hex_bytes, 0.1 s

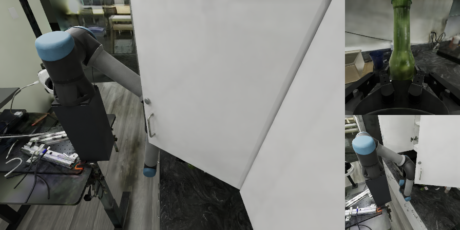R 123 867 659, 91 24 -33, -34 0 -94, 56. Camera 1037, 0 64 77, 100 0 0

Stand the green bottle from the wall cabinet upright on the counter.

76A8357C5800800800D06
